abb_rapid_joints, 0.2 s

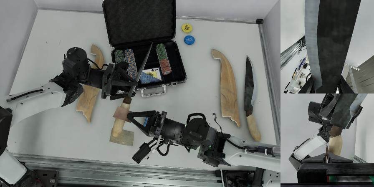R joints 67 87 41 46 -3 -94, 168 28 263, 34 94 0, 5 -2 -100, 4. L joints -33 105 59 38 71 -105, 269 33 231, -26 -96 -7, 36 -16 92, 42. Camera -5 7 851, 38 0 -92, 1 -100 0
T_ROB_R: MoveAbsJ [67.4,86.9,40.9,45.6,-2.6,-93.5], vmax, fine, tool0;
T_ROB_R: g_MoveTo 4.1;
T_ROB_L: MoveAbsJ [-33.2,105.3,58.6,37.8,71.2,-105.2], vmax, fine, tool0;
T_ROB_L: g_MoveTo 42.1;

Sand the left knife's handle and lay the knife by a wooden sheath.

T_ROB_R: MoveAbsJ [67.2,86.9,40.7,44.3,9.7,-92.9], vmax, fine, tool0;
T_ROB_R: g_MoveTo 0.0;
T_ROB_L: MoveAbsJ [-33.2,105.3,58.6,37.8,71.1,-105.4], vmax, fine, tool0;
T_ROB_L: g_MoveTo 27.2;
